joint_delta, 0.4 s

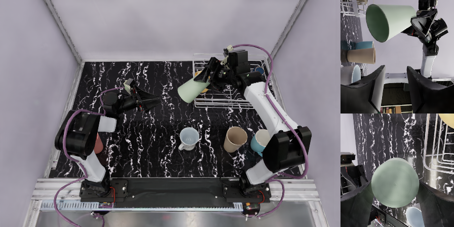R joints 14 90 83 -32 -22 39, 391 -118 250, 61 54 -59, 0 -74 -67, 67. L joints -12 100 35 70 54 -100, 330 79 208, 41 -91 6, 5 9 99, 37. Camera -174 12 952, 50 1 -86, 0 -100 -1

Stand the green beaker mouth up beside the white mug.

R504386266814398744459 L494498517498481503501
